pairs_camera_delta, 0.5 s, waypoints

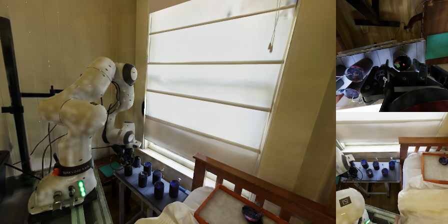R -296 405 1012, -7 97 21, -65 -21 73, 83. Camera 556, 7 -97 -22

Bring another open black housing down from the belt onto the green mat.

position x=+0 y=+9 z=+9 rotation rx=+0.4 ry=-0.1 rz=-0.2 grip=-4
